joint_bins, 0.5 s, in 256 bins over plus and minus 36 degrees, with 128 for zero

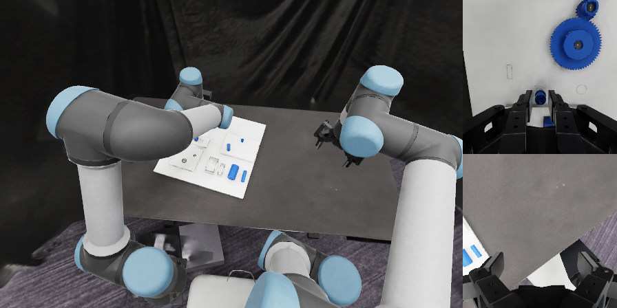R joints -205 -116 116 -89 -90 17, 330 -253 307, -2 1 -100, -66 -75 1, 85. L joints -197 -62 103 -131 -90 -2, 607 203 46, 0 0 -100, -26 -96 0, 21. Camera -87 49 963, 52 0 -85, 4 -100 3

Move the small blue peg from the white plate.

128 128 128 128 128 128 255 128 121 126 134 128 128 81
